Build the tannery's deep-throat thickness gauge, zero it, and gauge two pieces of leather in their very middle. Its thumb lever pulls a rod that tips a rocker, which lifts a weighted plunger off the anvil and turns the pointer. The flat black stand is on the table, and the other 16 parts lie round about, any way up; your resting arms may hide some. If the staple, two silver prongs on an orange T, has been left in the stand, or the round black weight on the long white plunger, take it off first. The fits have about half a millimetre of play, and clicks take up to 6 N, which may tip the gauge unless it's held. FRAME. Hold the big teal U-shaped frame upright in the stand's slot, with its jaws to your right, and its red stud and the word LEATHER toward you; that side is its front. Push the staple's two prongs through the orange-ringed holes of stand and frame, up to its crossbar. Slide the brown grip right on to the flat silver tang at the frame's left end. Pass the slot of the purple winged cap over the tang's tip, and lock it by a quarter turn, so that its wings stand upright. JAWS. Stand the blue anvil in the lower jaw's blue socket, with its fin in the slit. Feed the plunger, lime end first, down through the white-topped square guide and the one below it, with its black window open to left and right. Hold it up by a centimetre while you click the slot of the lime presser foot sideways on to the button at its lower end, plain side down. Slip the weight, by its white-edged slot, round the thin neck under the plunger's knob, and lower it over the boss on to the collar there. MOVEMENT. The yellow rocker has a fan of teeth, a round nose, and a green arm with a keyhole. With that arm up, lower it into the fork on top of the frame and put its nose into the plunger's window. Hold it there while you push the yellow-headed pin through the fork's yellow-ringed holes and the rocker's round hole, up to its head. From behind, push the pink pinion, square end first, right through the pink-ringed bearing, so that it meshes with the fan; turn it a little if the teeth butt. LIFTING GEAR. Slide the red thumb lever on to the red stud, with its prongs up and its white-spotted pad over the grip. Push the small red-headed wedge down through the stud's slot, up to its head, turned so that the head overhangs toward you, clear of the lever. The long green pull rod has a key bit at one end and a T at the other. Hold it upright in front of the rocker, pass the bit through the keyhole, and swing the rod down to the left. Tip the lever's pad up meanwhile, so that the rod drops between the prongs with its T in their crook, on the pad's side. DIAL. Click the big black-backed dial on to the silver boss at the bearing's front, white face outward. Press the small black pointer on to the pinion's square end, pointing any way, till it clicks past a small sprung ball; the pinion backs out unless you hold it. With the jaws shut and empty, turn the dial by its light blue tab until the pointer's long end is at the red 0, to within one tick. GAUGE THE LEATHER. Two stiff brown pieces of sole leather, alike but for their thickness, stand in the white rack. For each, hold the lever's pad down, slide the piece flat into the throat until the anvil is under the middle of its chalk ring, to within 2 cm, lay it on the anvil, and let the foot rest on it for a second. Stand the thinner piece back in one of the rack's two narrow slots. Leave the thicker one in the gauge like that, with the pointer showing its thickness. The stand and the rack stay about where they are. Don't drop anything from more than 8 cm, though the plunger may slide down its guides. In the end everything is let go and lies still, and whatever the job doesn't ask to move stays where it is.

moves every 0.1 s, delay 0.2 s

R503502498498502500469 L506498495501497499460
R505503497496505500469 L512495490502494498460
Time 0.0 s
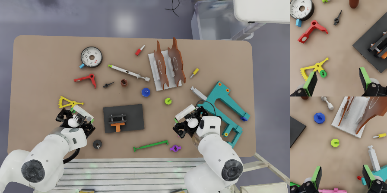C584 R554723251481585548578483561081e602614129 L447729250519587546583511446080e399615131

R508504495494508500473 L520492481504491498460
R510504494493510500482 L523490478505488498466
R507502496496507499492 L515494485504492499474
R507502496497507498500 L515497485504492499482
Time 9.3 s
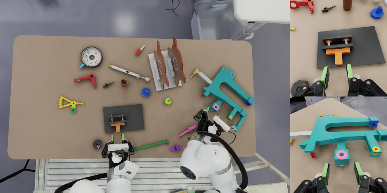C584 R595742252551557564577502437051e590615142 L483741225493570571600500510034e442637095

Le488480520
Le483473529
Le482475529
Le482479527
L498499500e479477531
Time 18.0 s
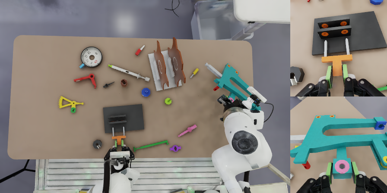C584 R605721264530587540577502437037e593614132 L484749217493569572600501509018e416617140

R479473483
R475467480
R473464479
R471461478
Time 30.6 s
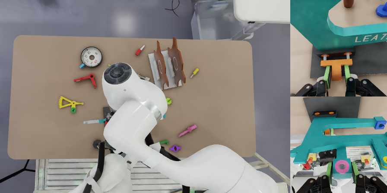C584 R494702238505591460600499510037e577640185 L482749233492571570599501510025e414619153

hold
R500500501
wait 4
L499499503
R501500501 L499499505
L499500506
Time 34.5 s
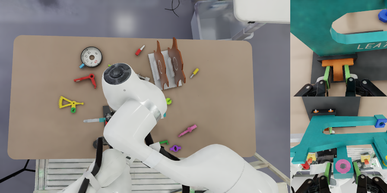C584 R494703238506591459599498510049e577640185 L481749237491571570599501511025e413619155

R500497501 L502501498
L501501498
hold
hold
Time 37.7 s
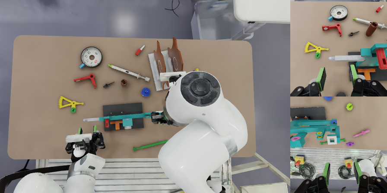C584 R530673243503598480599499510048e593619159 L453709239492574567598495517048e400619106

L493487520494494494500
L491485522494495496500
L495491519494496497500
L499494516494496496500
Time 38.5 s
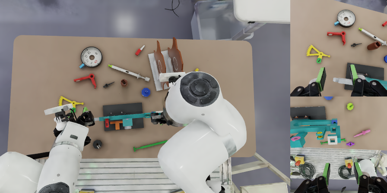C584 R530674243503598480600499510048e593619158 L450700255494584554593486533048e398616121

L514510521493494497500
L517512522492494497500
L520516521491494497500
L522518521490493496500
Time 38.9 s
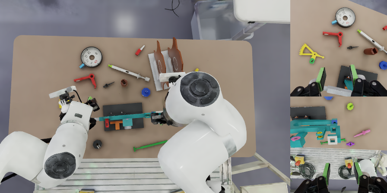C584 R530674243503598480600499510048e593619158 L455703264494589545590485542048e403615135

L514511513494496498500
L515512511494496499500
L517516511493494498500
L522520515492495498500
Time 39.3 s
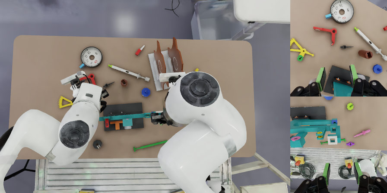C584 R530674243503598480600499510048e593619158 L462709270495593535585486550048e408617150

L522522517492496498500
L521519513491495498500
L524520513490494498500
L515515510494496499500
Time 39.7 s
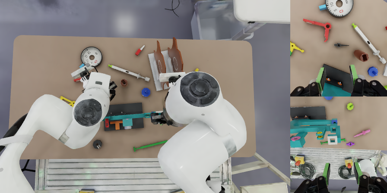C584 R530674243503598480600499510048e593619158 L471717275496597524580489558048e413622161

L515515510494497499500
L517515509493496499500
L523521514491496499500
L515517512495498499500
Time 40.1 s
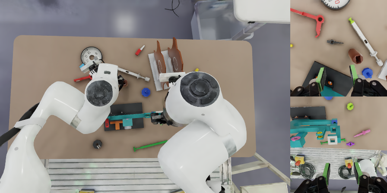C584 R530674243503598480600499510048e593619158 L478723279498599514576493564048e417628172

L510509507496498499500
L508506504496498500500
L511511506495499500500
L510513507497499500500
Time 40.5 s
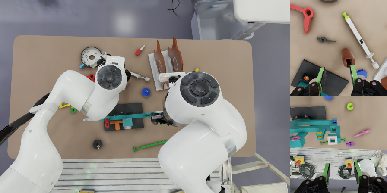C584 R530674243503598480600499510048e593619158 L484728282499600508574496567048e421634180

L506507505498499500500
L503502502
L503504502498500500500
L504507503498499500500
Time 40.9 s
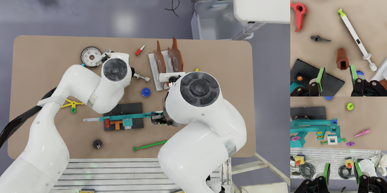C584 R530674243503598480600499510048e593619158 L487731285499600504573498568048e423639185

L504507504497499500500
L505506504
L504504502
L502503501
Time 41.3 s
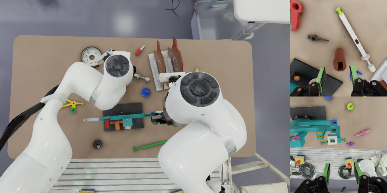C584 R530674243503598480600499510048e593619158 L489734286499600501572500569048e424641187

L499502500
L498502501
L498502501
L498502500
hold
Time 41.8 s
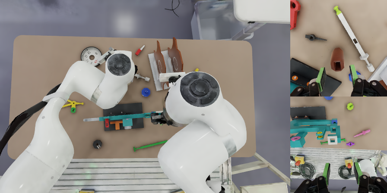C584 R530674243503598480600499510048e593619158 L490734286499600501572500569048e425643188

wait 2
L500509500
L500516500
L500516501
L500511501
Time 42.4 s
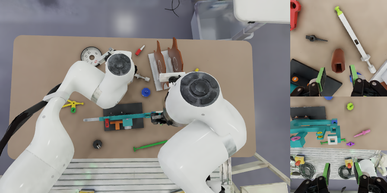C584 R530674243503598480600499510048e593619158 L489736286499600500573501569048e425643188

L500507500
L500509500
L500510500
L500505500
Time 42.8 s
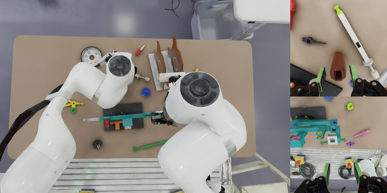C584 R530674243503598480600499510048e593619158 L489742286499600500573501569048e425644189

L500504500
L500505500
L500508500
L501506500
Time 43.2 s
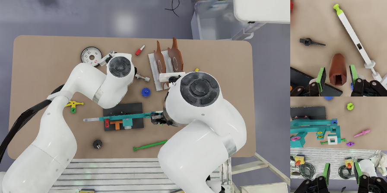C584 R530674243503598480600499510048e593619158 L489744286499600500573501569048e425645190

hold
hold
L500499500500500499460
L499499500500500499460
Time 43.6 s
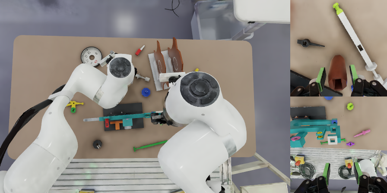C584 R530674243503598480600499510048e593619158 L489746286499600500573500569048e425646190

L499500500500500499460
L500500499500500500463
L501500499500500500467
L501500499500500500467
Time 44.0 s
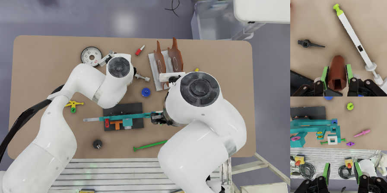C584 R530674243503598480600499510048e593619158 L489745286499600501572500569033e425645190

L500500500500500500467
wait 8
L499492500
L498483500
L494479496499498497490
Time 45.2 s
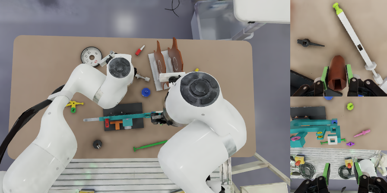C584 R530674243503598480600499510048e593619158 L489745286500600501573500569033e424644189

L491483493497497493490
L482491488495495489490
L478493486495494486490
L475492482495494485490
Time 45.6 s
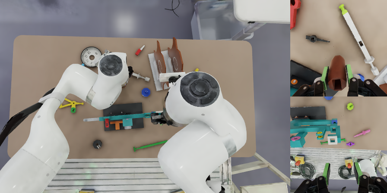C584 R530674243503598480600499510048e593619158 L486738284506600498570497572033e421640187

L474492480494494484490
L474493480494493483490
L474493481494493483490
L475493480494493484490
